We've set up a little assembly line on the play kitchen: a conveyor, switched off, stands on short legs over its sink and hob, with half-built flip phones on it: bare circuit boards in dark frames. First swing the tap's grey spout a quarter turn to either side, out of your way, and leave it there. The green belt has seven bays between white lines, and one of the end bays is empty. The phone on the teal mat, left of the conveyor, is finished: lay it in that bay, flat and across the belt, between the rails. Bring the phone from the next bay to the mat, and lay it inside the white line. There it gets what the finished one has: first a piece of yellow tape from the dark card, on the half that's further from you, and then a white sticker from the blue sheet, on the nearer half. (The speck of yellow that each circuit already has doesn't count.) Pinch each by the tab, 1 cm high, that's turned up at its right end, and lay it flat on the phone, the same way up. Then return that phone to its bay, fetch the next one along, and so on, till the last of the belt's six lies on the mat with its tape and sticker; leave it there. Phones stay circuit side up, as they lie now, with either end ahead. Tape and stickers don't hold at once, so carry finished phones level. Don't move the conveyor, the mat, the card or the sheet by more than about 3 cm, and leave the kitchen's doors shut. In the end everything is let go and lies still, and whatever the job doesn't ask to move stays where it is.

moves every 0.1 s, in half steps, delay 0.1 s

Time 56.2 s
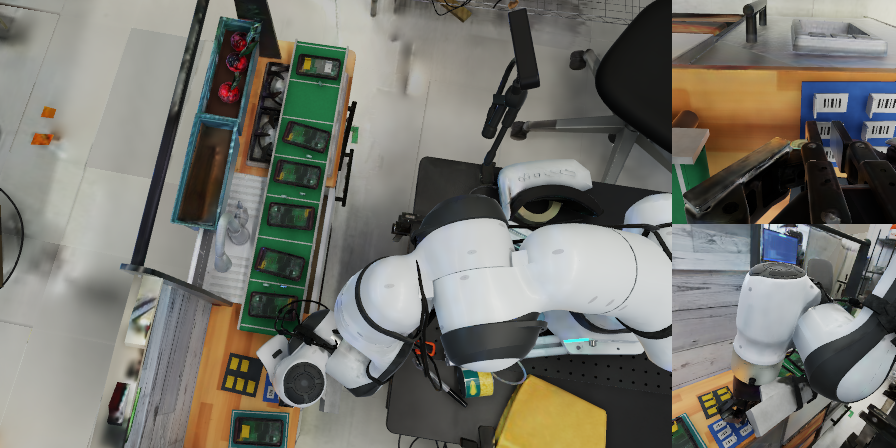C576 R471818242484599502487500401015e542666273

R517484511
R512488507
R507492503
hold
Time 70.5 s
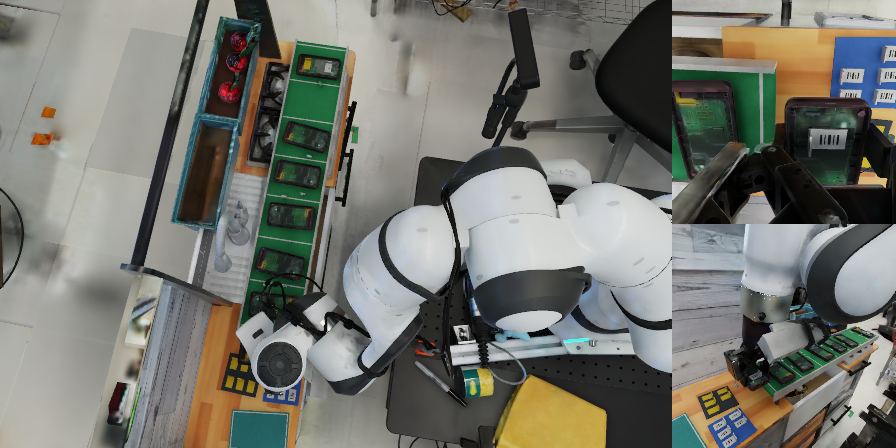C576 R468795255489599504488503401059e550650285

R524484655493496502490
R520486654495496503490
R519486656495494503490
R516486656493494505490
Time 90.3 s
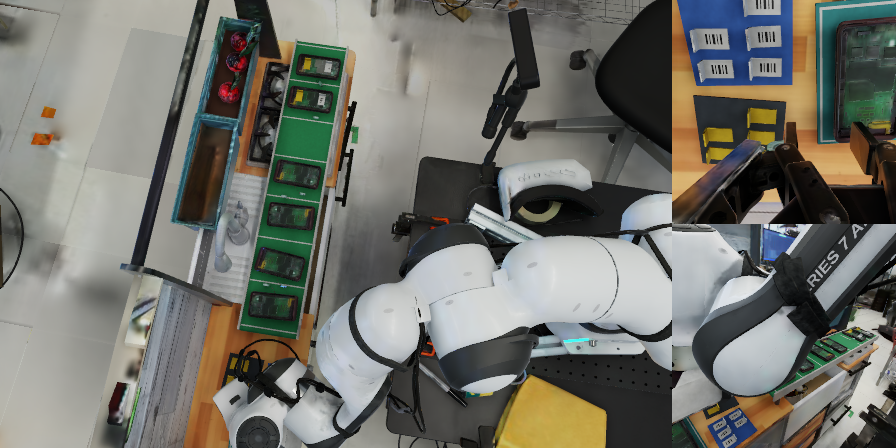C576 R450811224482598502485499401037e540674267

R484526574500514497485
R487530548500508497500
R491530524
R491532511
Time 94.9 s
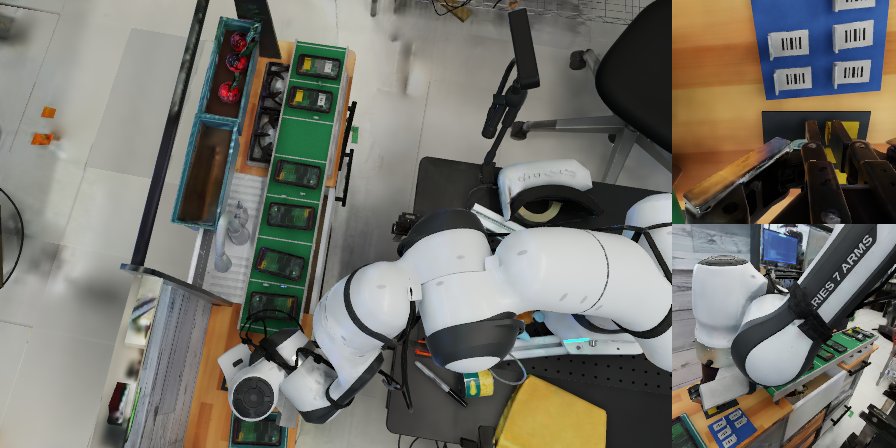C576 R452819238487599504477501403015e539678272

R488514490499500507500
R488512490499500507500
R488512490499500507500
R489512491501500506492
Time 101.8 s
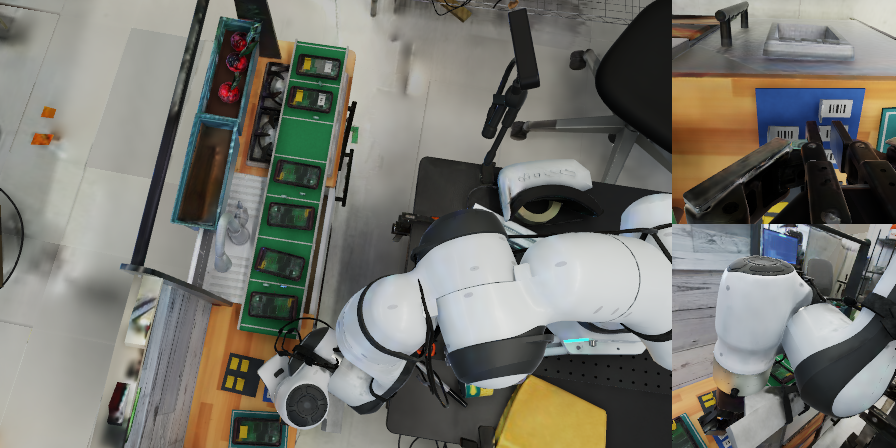C576 R471816233484599502487499401015e543665268

R501498498
hold
R500504500
R499504502
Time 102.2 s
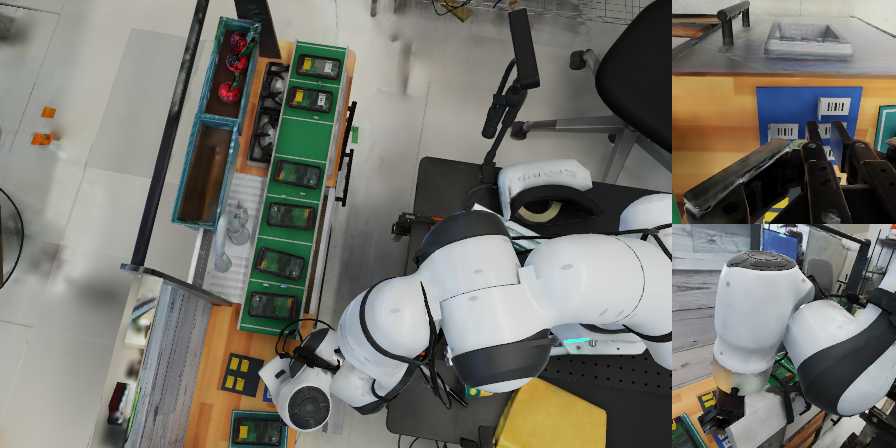C576 R472815232483599502487500401015e543664267

R497504500
R498504499
R498504499
R498504499
R498504499
R498504499
R498504499
R498504499
R498504499
R498504499
R498504499
R498502499
hold
R496502499
R496500499
R498506499
R501510498
R506520499500502500500
R510528498
R508528499
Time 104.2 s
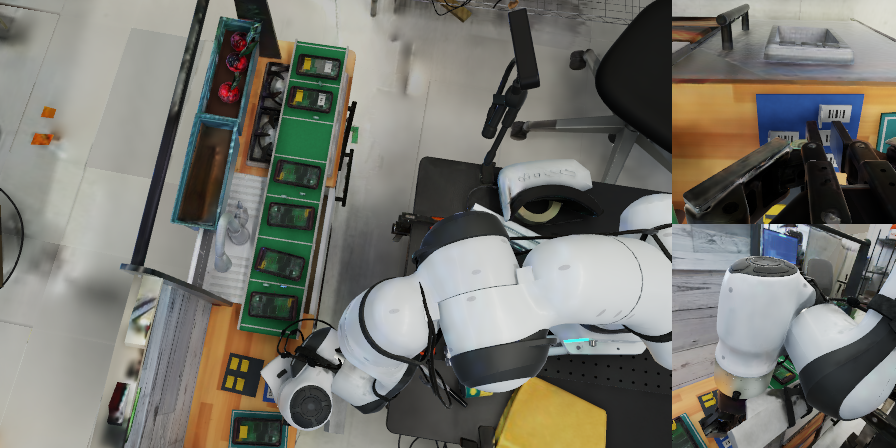C576 R473817232484599502487500401015e543665267

R505524497
R500514497
R495506496
R493500497
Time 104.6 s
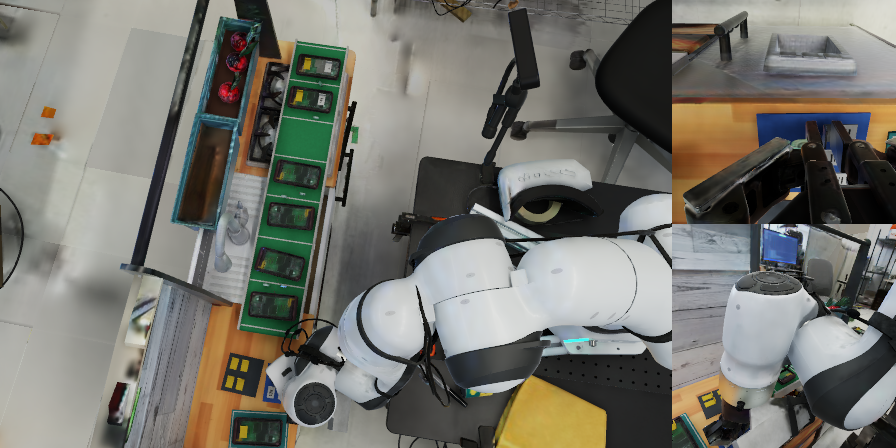C576 R475821232484599501486499401015e542667267

R494498498
R496498499
hold
R500500500500502500492
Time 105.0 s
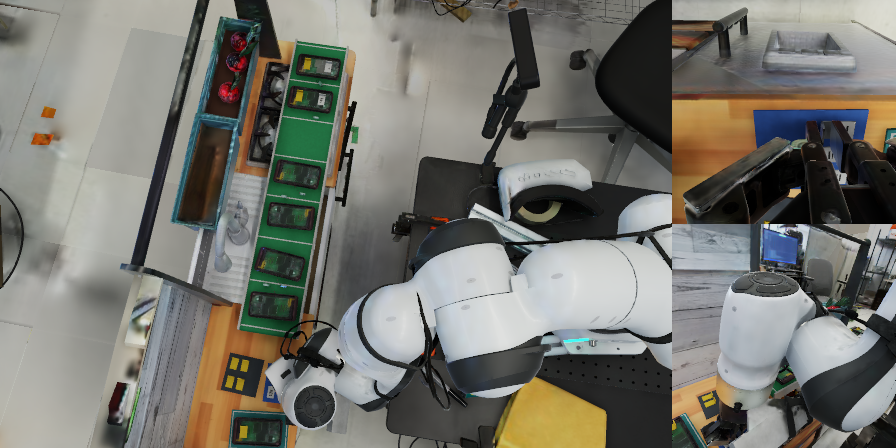C576 R474821232483599502486500401015e542667265

R500500503500502500492
R500498503500502500486
R500498503500500500493
R500498500500500500494
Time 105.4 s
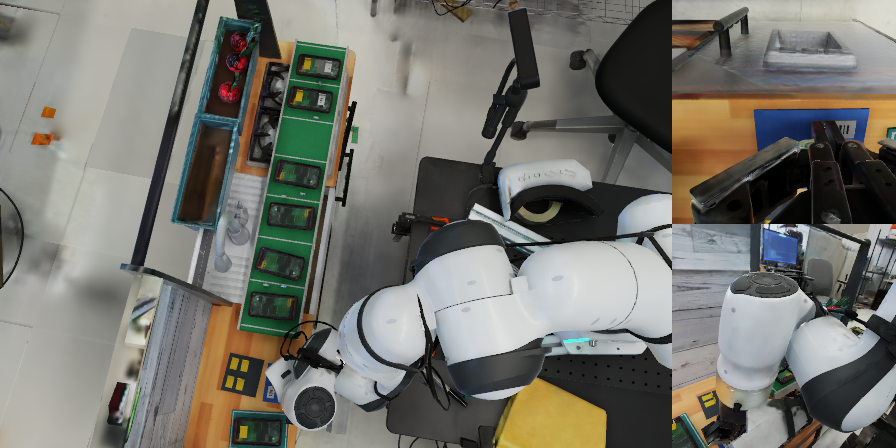C576 R474821232483599502485500401004e542667265

hold
R503492500
R506486499
R508470499
R513456500
R506444487
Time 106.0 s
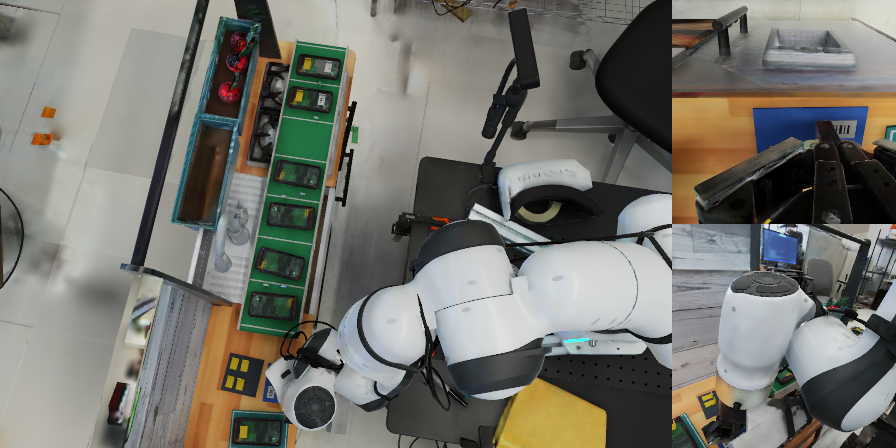C576 R473820232483598502486500401001e542667265

R503436471501496498500
R485444442501494496500
R470456422502490494500
R458474415502490494500
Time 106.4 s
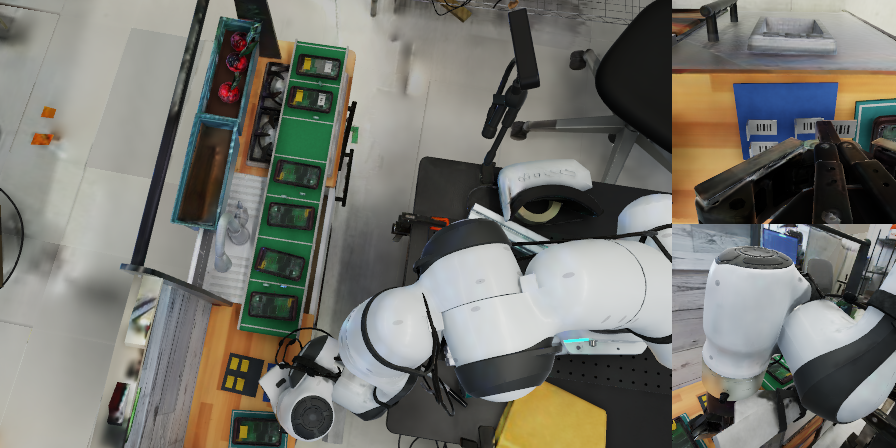C576 R470813226481598501487499401001e543664264

R448490418502490494500
R458514438501492493500
R469532455499494494500
R484542475498496493500
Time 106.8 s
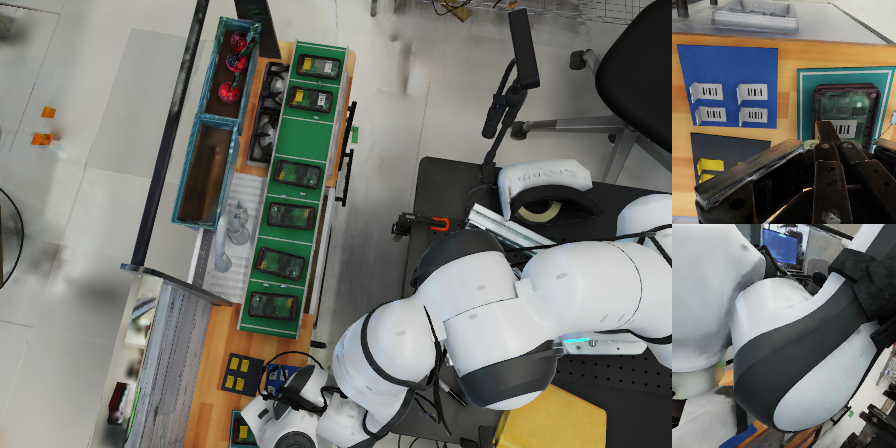C576 R463809215480598502491500400001e543666262

R494544488498498493500
R498534493501498493500
R499522494499498494500
R498512496499498494500
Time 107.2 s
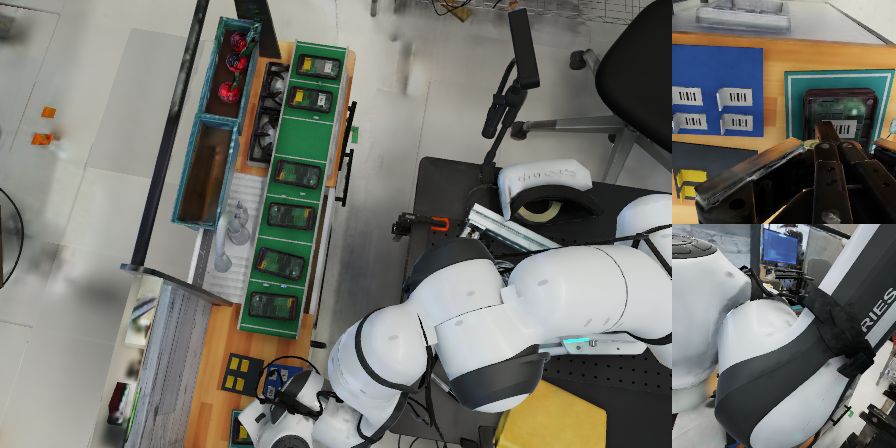C576 R462815213481598501492500400001e542672261

R498506496499498494500
R501502496499498494500
R502502497499498494500
R502504497499498494500
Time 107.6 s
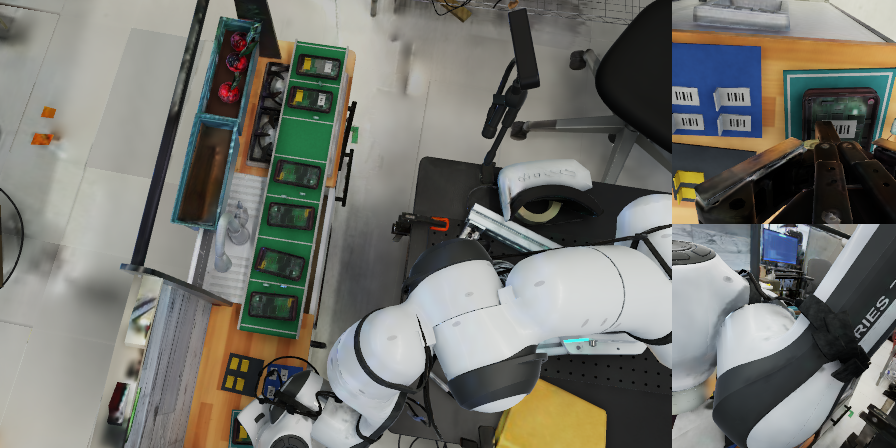C576 R462815213480598501492500400001e541673260

R504504495499498494500
R502504497499498494500
R502504497
hold
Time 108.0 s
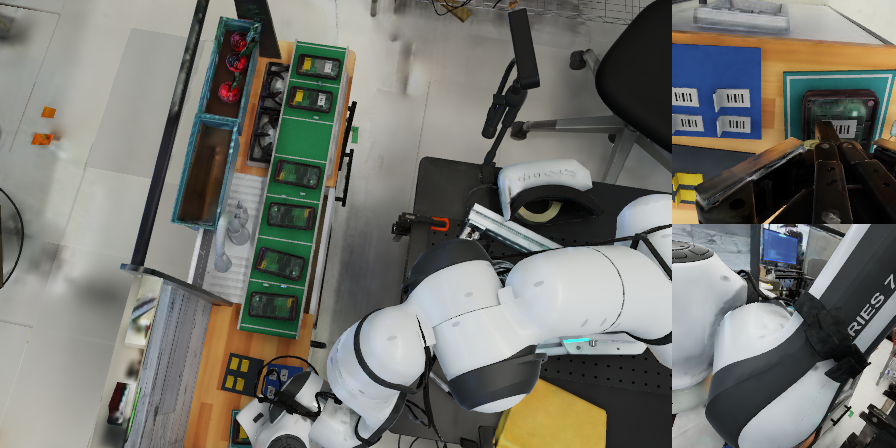C576 R462816213482598501492500400001e541673260

hold
hold
hold
hold
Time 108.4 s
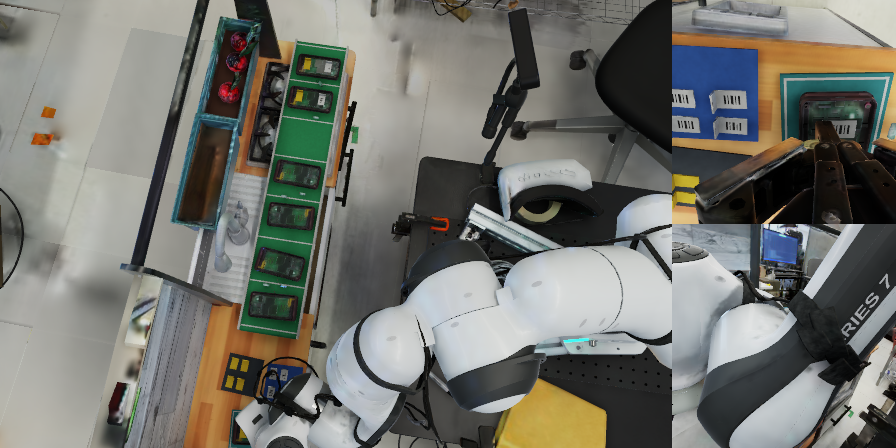C576 R462816212483599501493500400001e541674260

hold
hold
R503498500500500500515
R503498500500500500515
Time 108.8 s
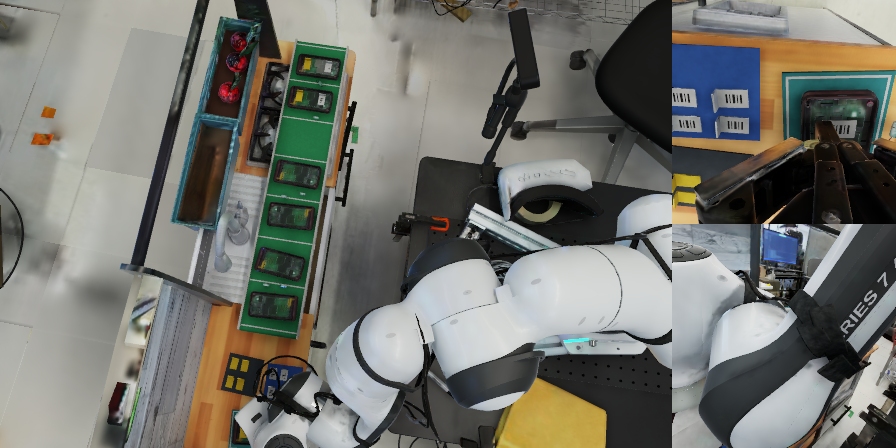C576 R462816213483599501493499400001e541674261

R503498500500500500513
hold
R502494501
R502490501
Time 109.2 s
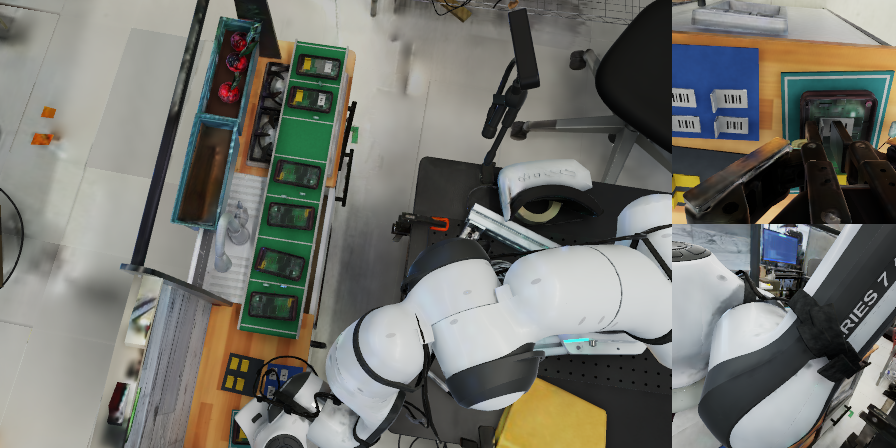C576 R462816212483599500493499400015e541674261

R500480500502500501506
R494470501503500500506
R474466497503500500538
R454464497503500500533
R438476494502500501540
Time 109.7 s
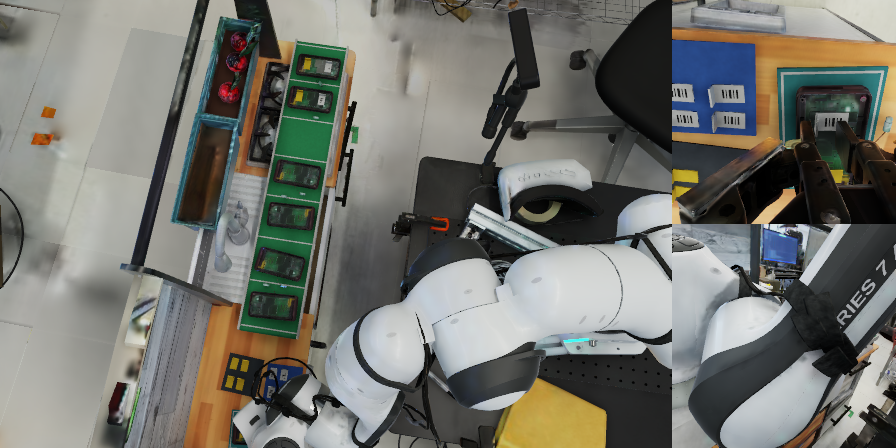C576 R460814212484599501493500400029e541674261

R429494492500500500540
R445512492499500502540
R459526490499500502527
R475526493499500502515
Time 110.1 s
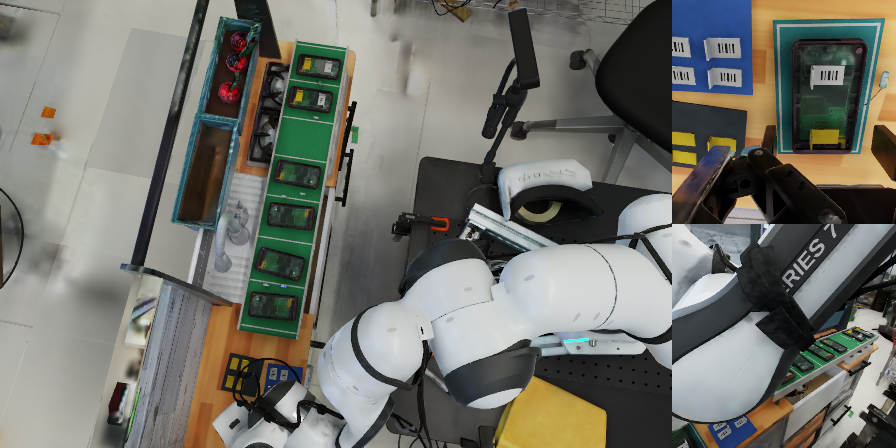C576 R452811211484599502493501400078e541676261

R485520493
R489508494
R491500495
R492498494
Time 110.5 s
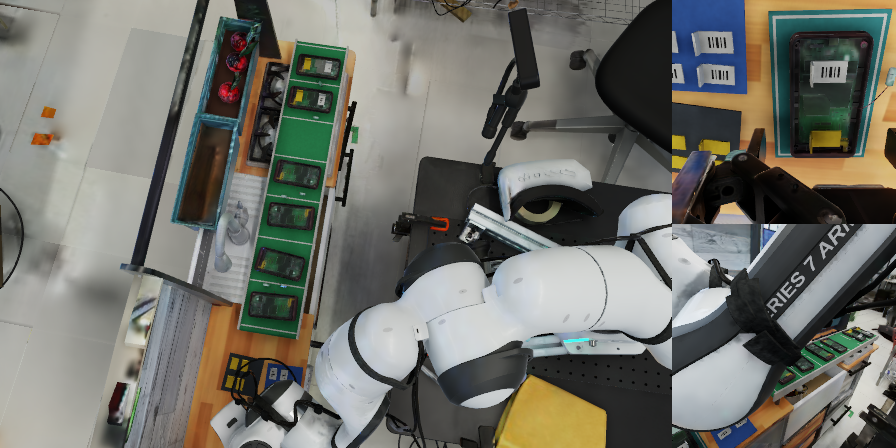C576 R451814211483599501493500400087e540680261

R494498495
R495500496
R497502498
R497502498
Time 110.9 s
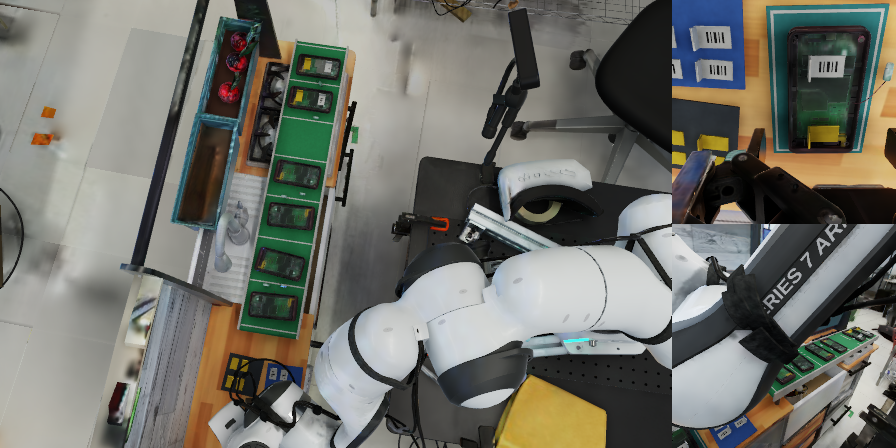C576 R450814211483599501493500400087e540681261

R500502497
hold
hold
hold
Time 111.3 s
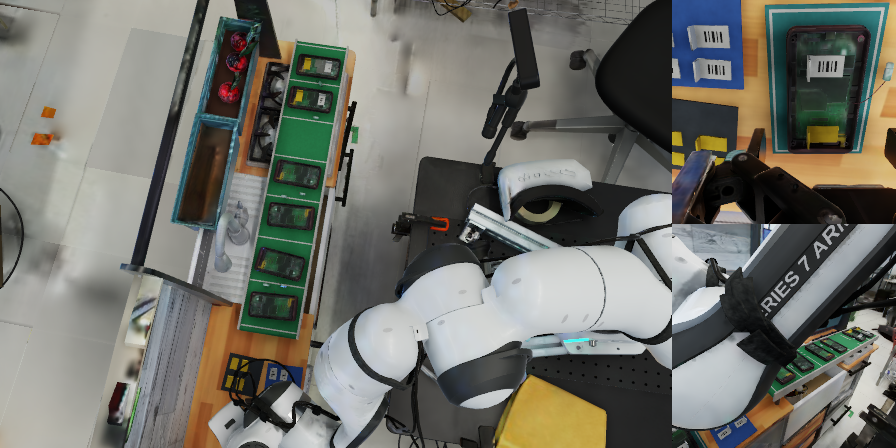C576 R450814210483599501493500400087e540681261

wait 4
R502504504
R503508502
R512520502
R517530501
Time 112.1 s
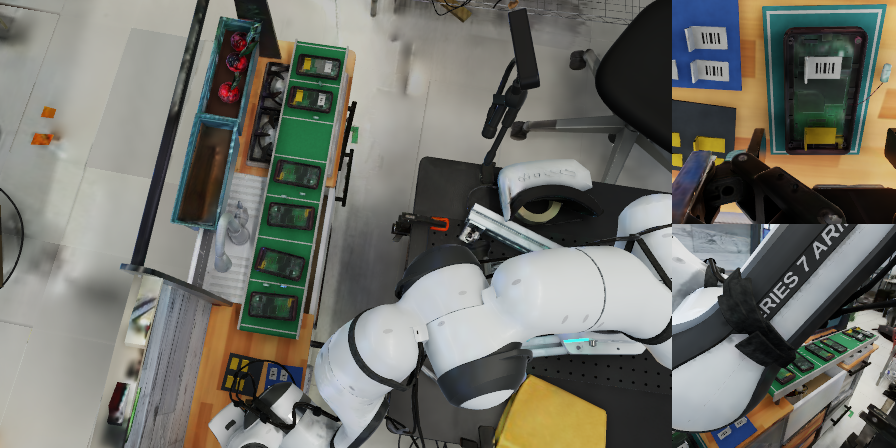C576 R450814210483599501493500400087e540681260

R521538499
R521540496
R514532496
R508524496
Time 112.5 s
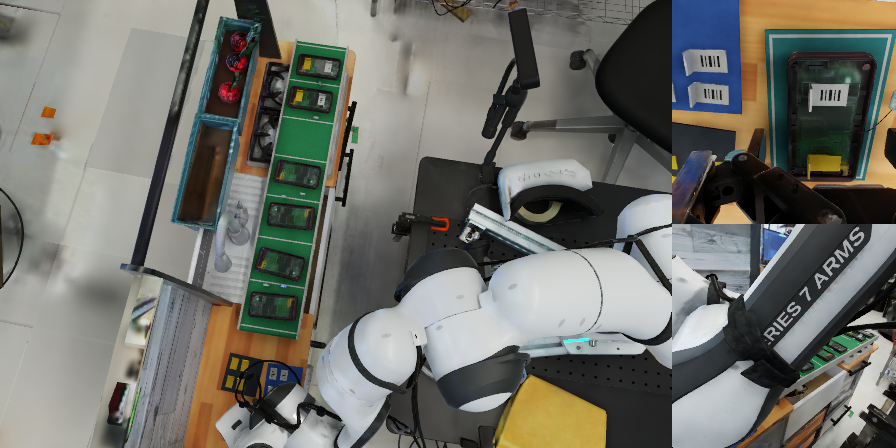C576 R454819210485599502494501400087e540683260

R501512498498502506500
R497504498498502506500
R496498499498502506493
R496498499498502506493
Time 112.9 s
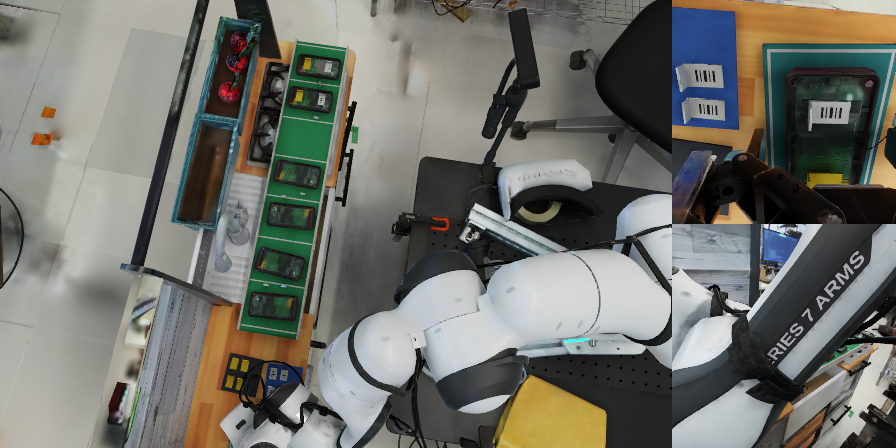C576 R455822210485599502494501400087e540685259

R496498499498502506487
R496498499498502506494
R497498500499500504487
R502498501500500503493
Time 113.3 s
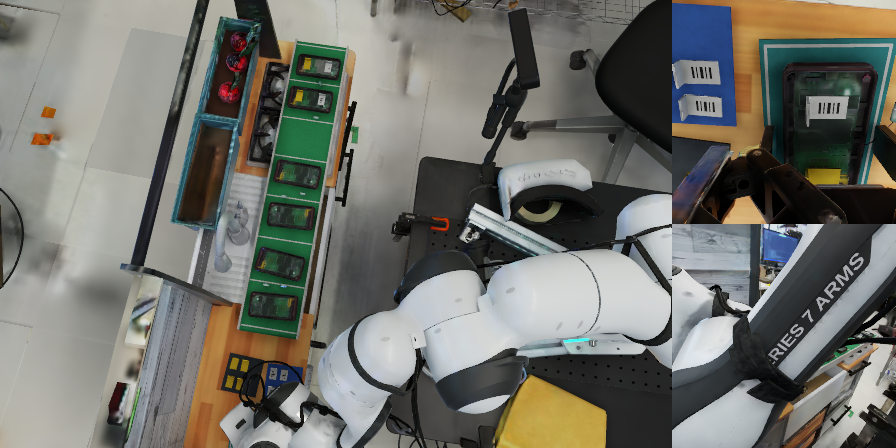C576 R454821210484599501494500400073e540685259

R503500502502500501487
R506500502500500500494
R504498501500498500487
R503496502500498500493
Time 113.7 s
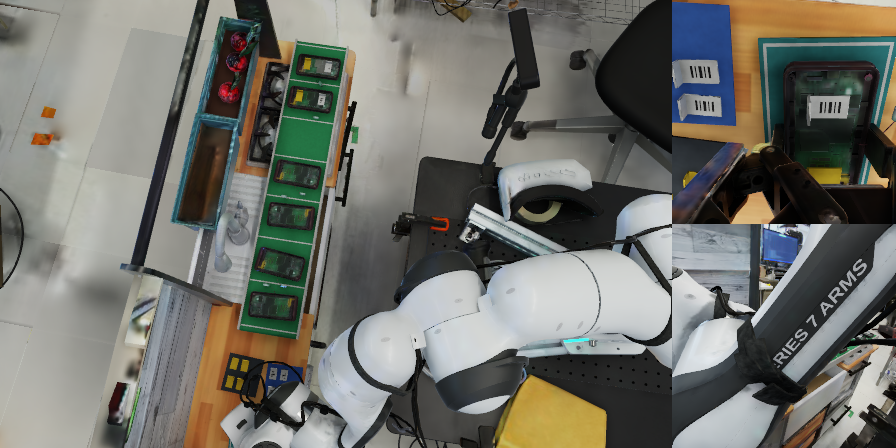C576 R454822210483599501493500400060e540685259

R502496501500500500460
R502496501500500500460
R502490501500500500460
R502486501500500500460
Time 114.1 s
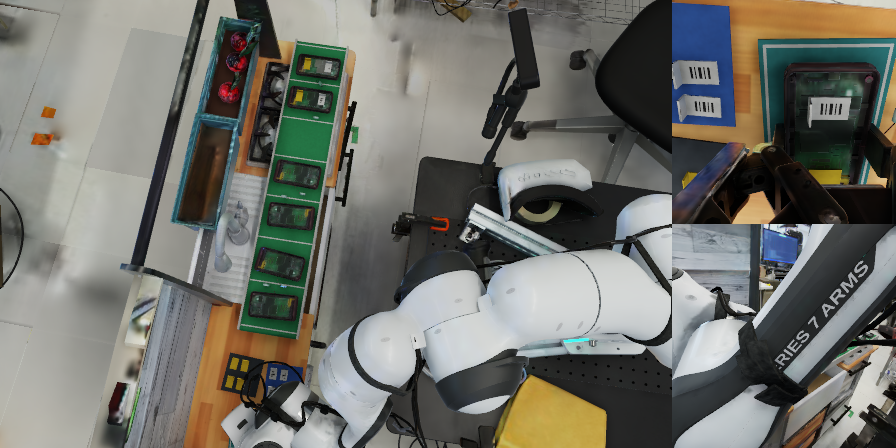C576 R454822210483599501494500400059e540685259

R502472501
R502456504
R503438512
R505424522
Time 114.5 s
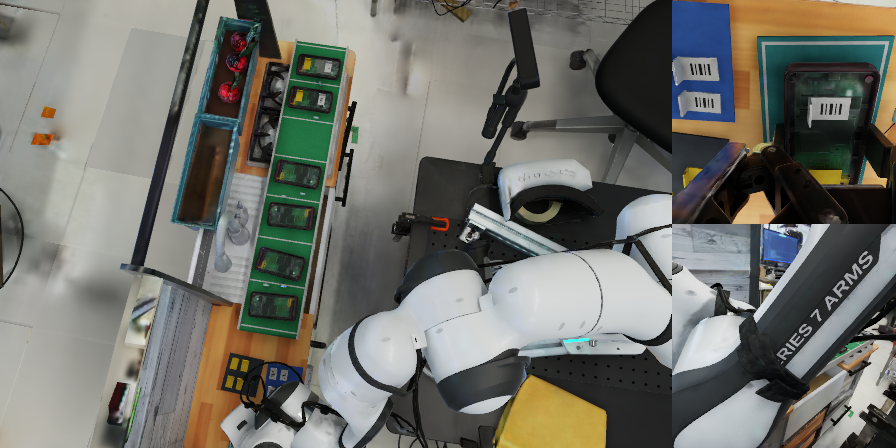C576 R454820209482598501494500400059e540682259

R512416546
R519412566
R526414595
R531416615498502496490
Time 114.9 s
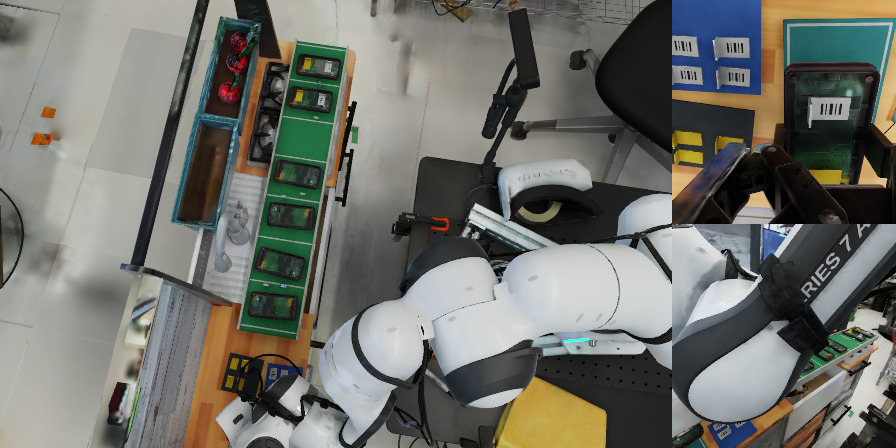C576 R453809215481598502493501400059e541673263

R536422631
R540426642
R542436649498498496490
R544444650
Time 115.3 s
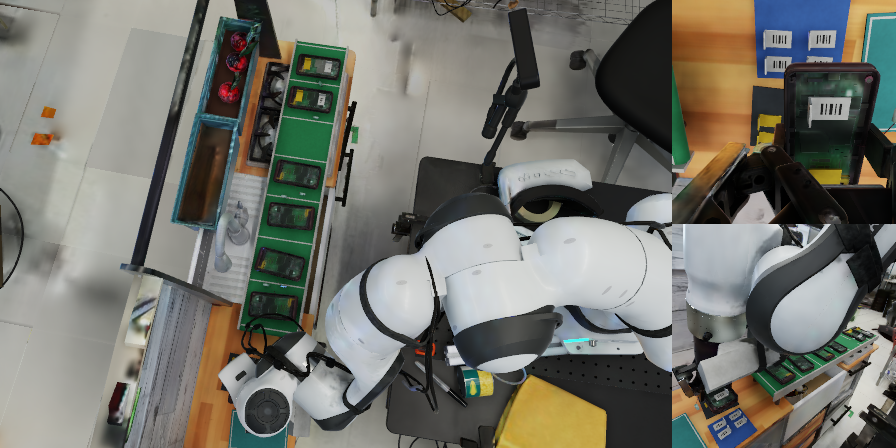C576 R456800236482598503490501401059e544660274

R543456655
R540466658497496498490
R539476662
R535482664497498498490
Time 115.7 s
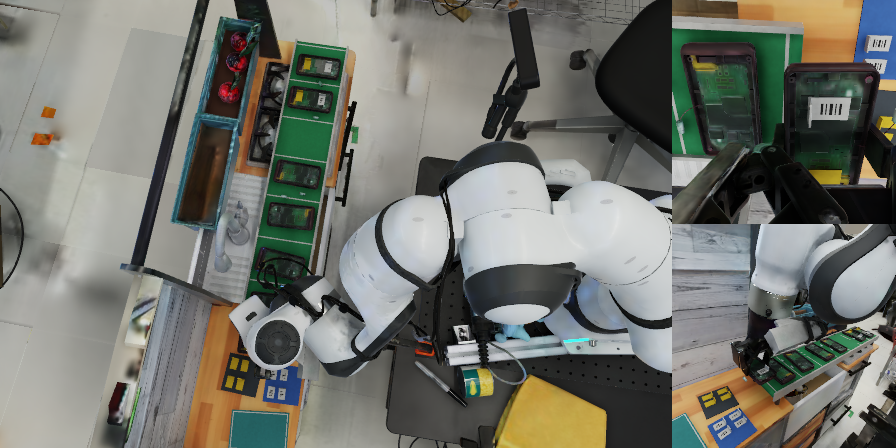C576 R461795262483598503488501401059e549652287

R534484666
R530484665
R528482663497498500490
R525482664
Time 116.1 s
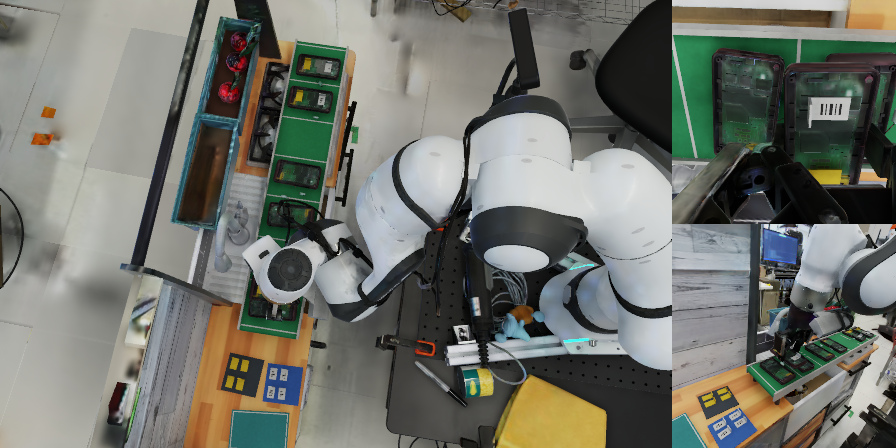C576 R466795290484599503487501401059e554650301

R524482662
R522484664496498502490
R521484663496500502490
R518488663
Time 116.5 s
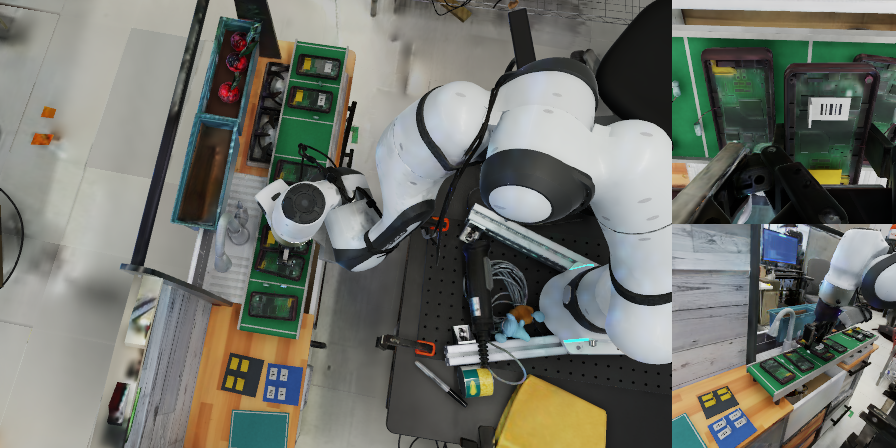C576 R472795318483599504486502401059e561650314

R512490664494502501490
R506492666494502501490
R503498669493502499490
R500504669493500499490
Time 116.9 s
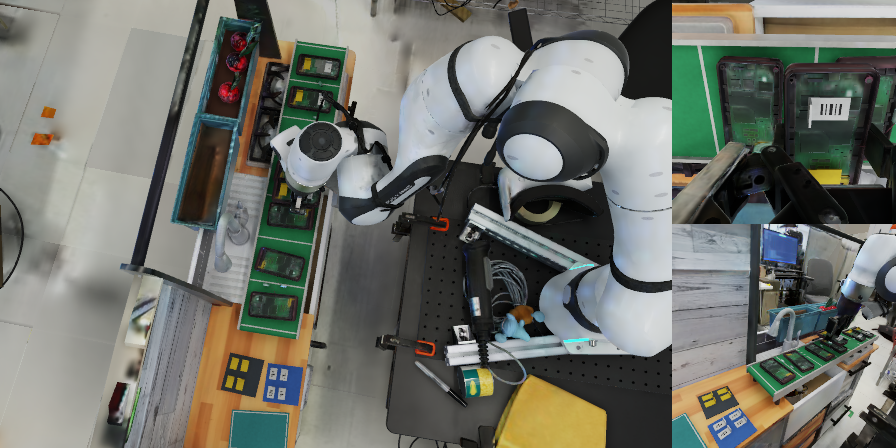C576 R478793345483598505485503401059e570651326

R497512661493500499490
R492518650492500501490
R488528621492500501490
R484536597490500502490
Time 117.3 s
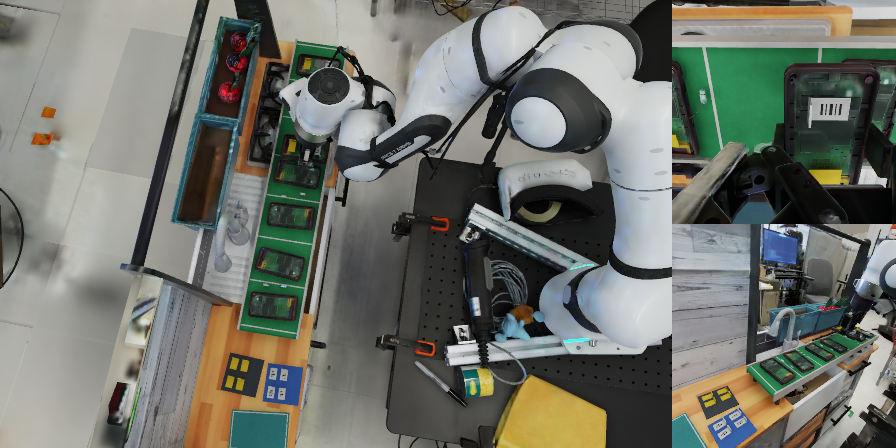C576 R482793370484599506484504401059e576656335

R478544562490500502490
R477548538490500502490
R476546517490500502490
R478544508492498501490
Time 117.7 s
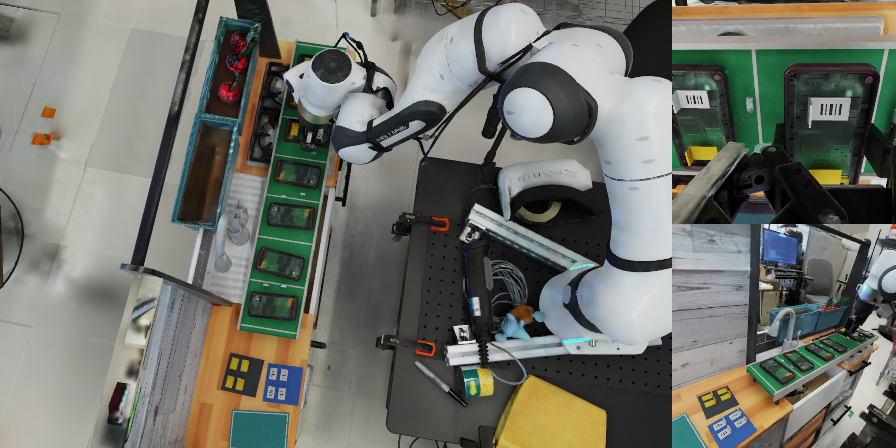C576 R483799380484598506483503402059e577664339

R479536507492498501490
R478530508494498501490
R478524508
R478520508
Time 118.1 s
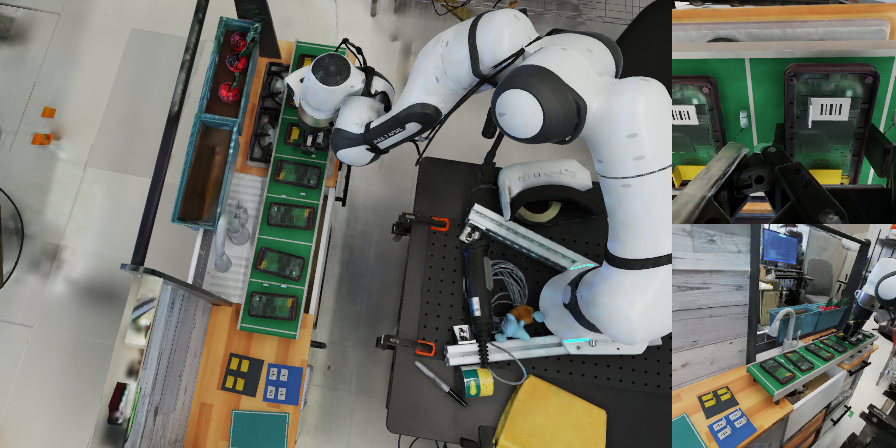C576 R482804380484599504482501402059e576668341

R480516509
R481512511
R481508511
R484506510
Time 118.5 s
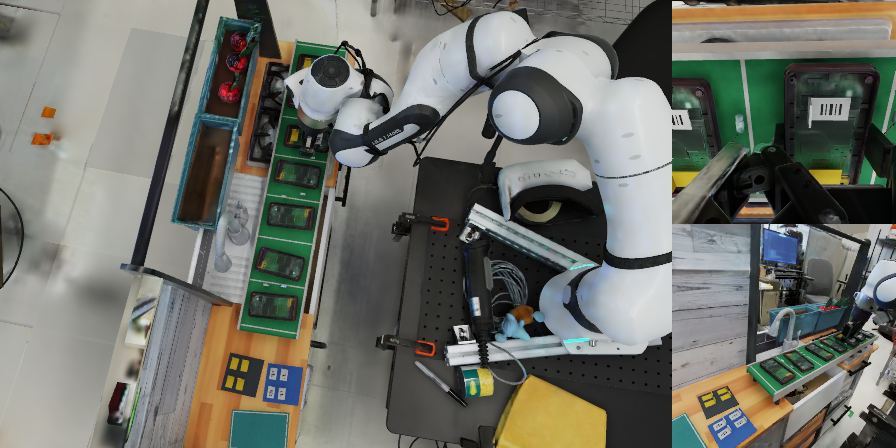C576 R482806380484599504482501402059e575670341

R484506510
R487506507
R489504504
R494502501
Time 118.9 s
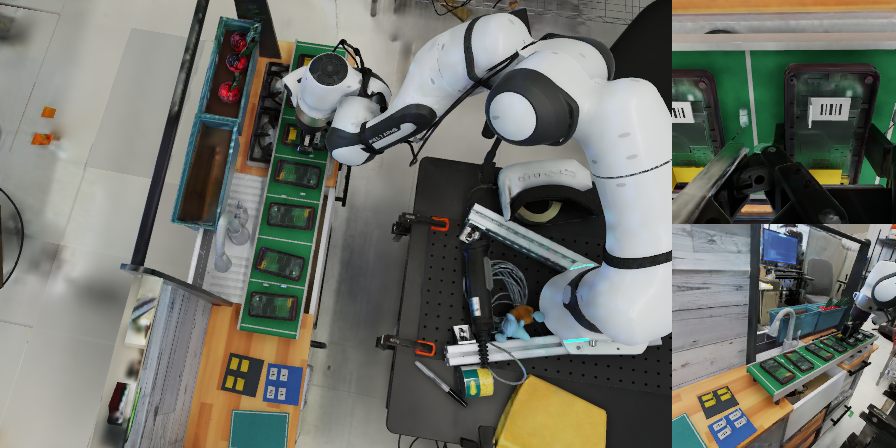C576 R481807381483599503483500401059e575672341

R497500498
hold
hold
hold
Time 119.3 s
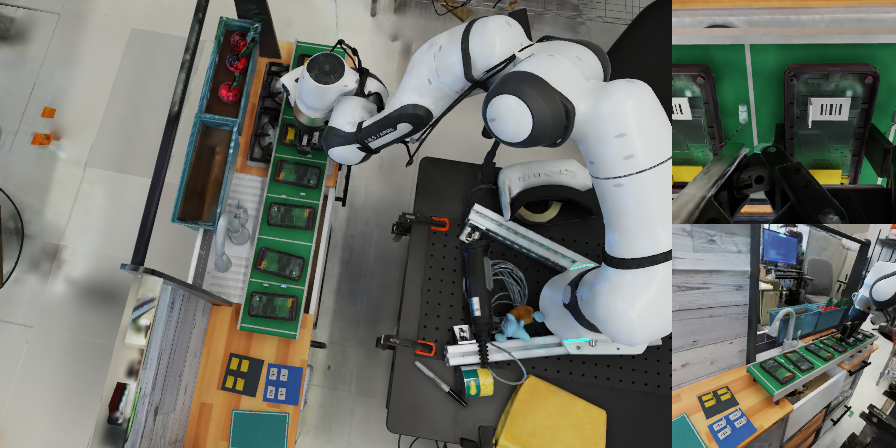C576 R480807381483599503483500401059e574673341

hold
hold
hold
hold
hold
hold
R503498500
R503498500
R503498500
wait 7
R503498500500500500525
R503498500500500500525
R503498500500500500525
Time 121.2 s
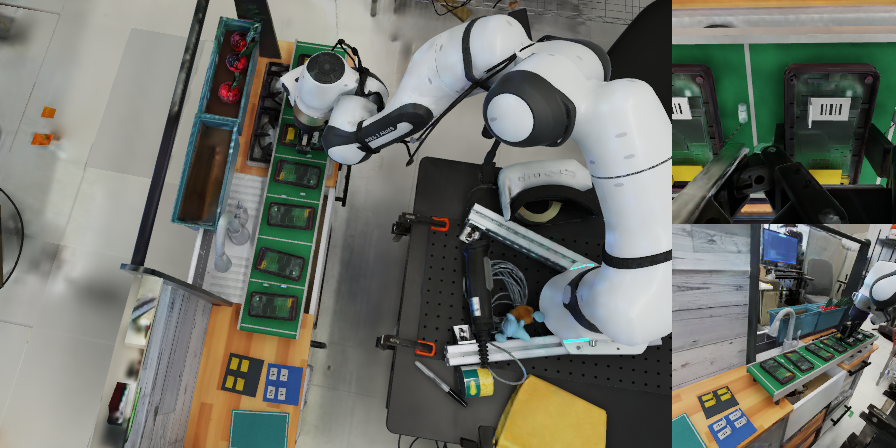C576 R480807381483599502483500401062e574673341

R501498498500500500518
R501492498500500500505
R501486498
R503466500
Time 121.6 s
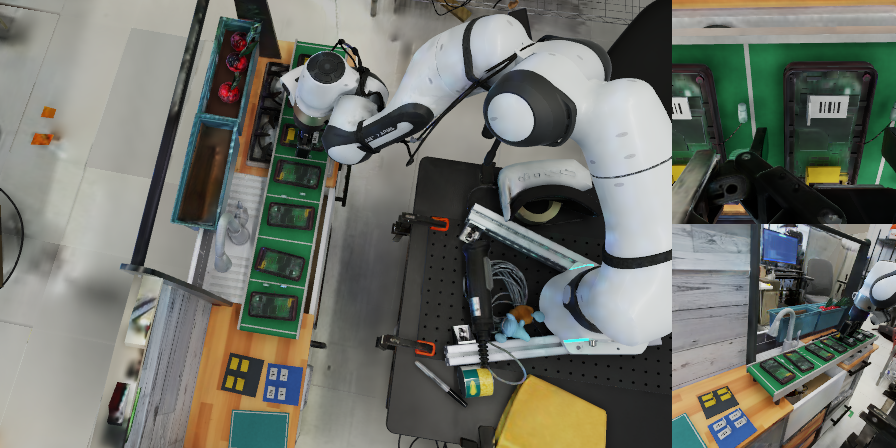C576 R480807381483599502483499401084e575672341

R503450500
R502438488
R499432476
R489448443
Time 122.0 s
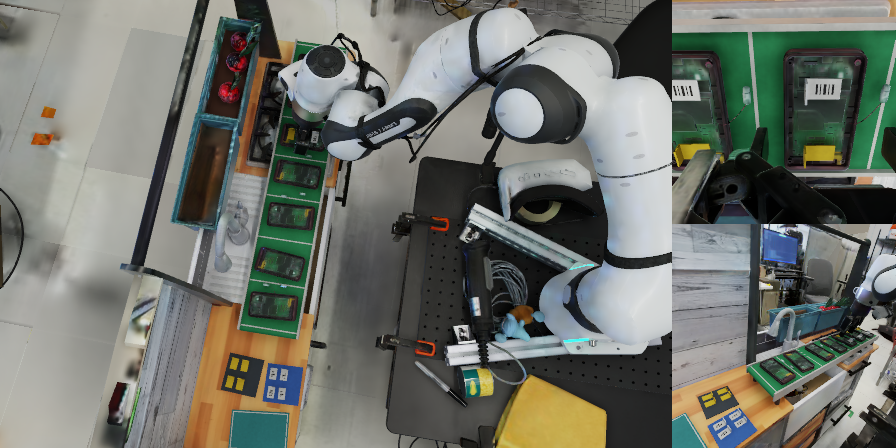C576 R479800381482598502483499401084e576668340

R482466414500504497500
R476496396500508497500
R469516388501510498500
R470528412504508501500
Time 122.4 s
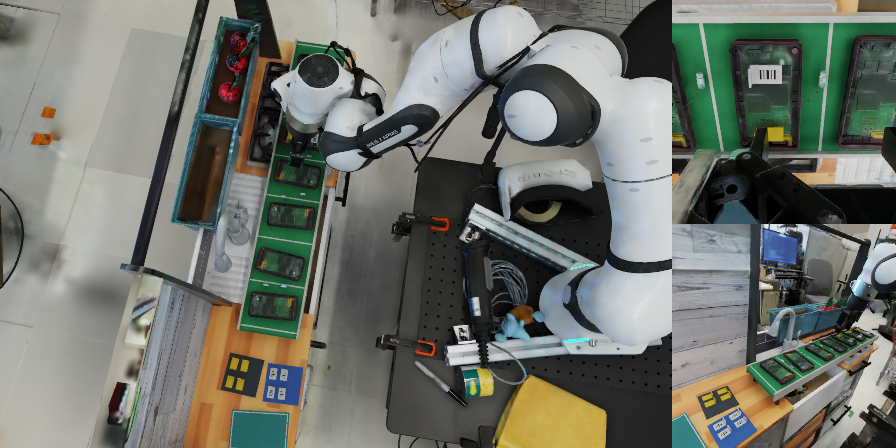C576 R476795368484599500484497401084e575662337

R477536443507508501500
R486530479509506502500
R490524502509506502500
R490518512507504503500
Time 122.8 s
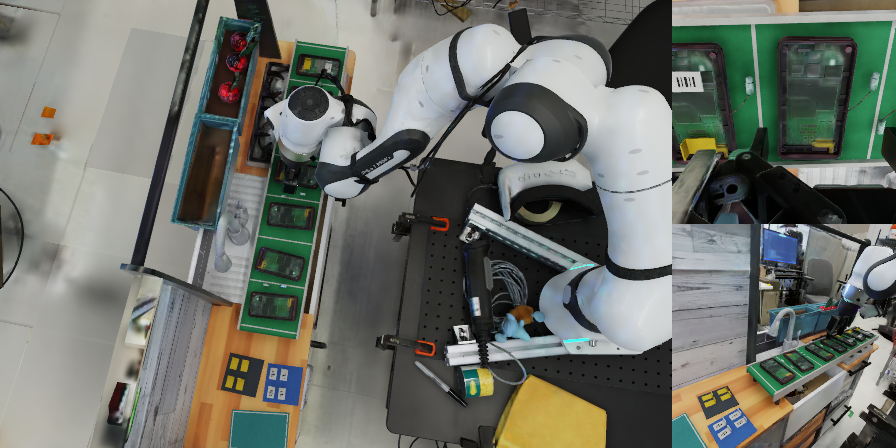C576 R474799356485599499482497402084e570661333

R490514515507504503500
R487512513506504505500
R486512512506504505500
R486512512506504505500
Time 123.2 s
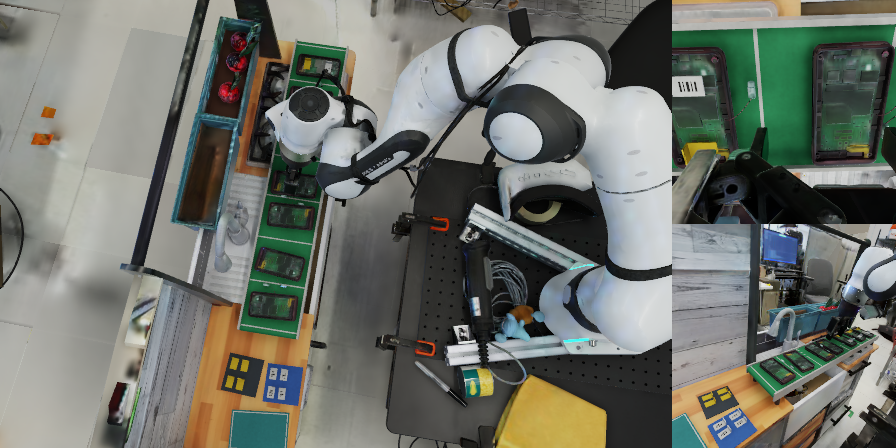C576 R474800357485599500482497402084e569662333

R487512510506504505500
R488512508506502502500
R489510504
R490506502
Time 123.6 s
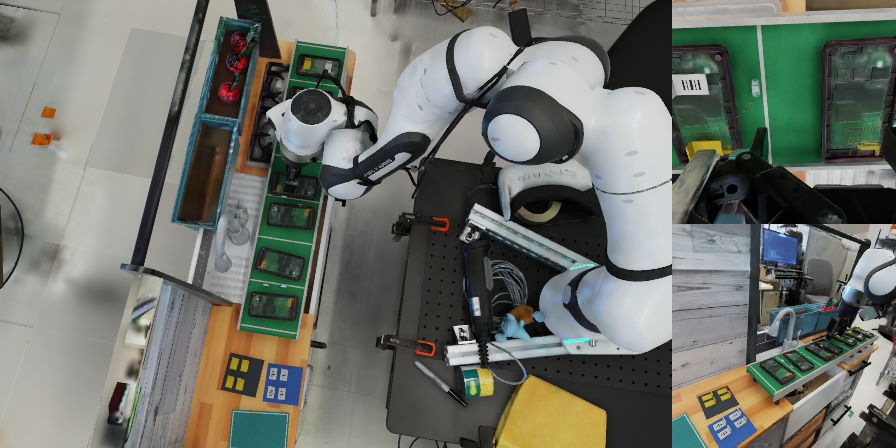C576 R474800358484599502481499402084e569662333

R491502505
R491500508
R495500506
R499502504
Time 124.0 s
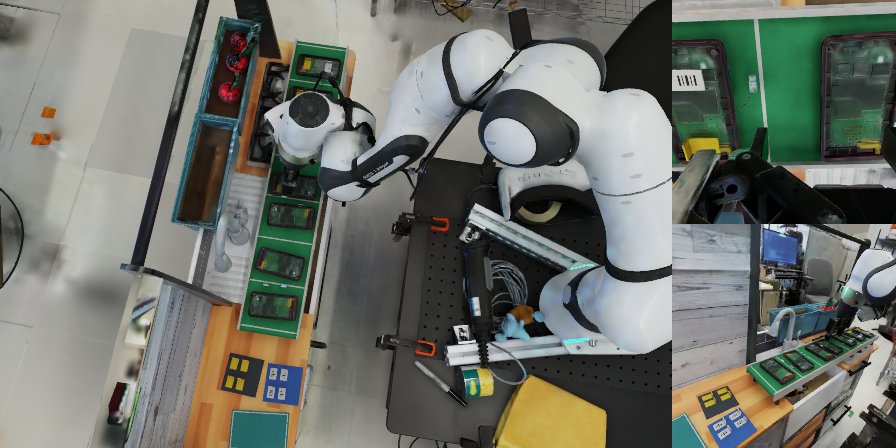C576 R472801358483599503481500402084e568663332

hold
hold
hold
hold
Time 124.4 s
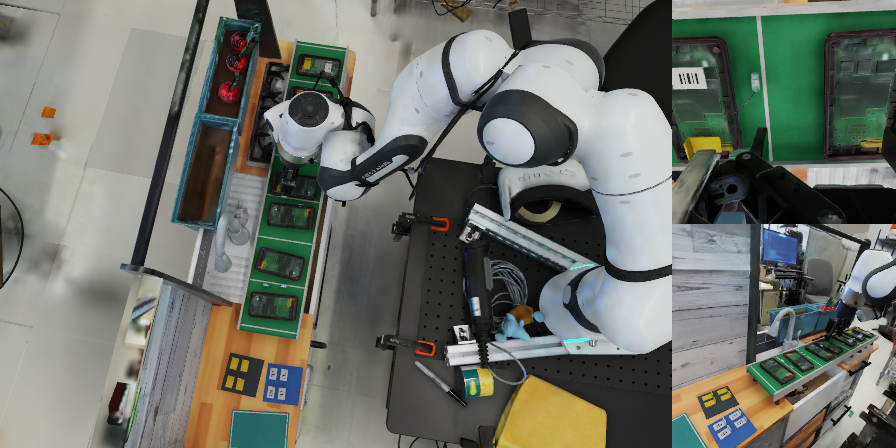C576 R472801358483599503480500402084e568663332

hold
R501500493497498500500
R500502487
R497506469494492501490
R493508454492490501490
R493508451492488501488
R497506456492488501500
R501502470494490501500
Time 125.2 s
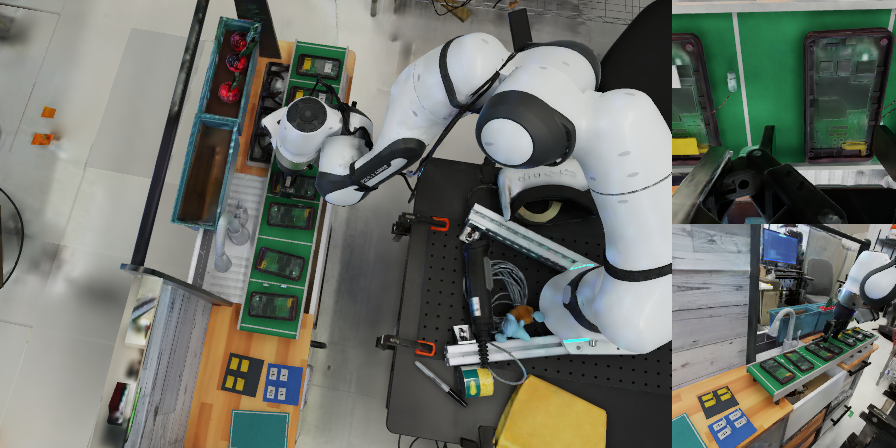C576 R471803354483599501483498402072e567664332

R505498481496492502500
R507496488497494500500
R506496489497496500500
R506496489497496500500
R506496489497496500500
R506496489
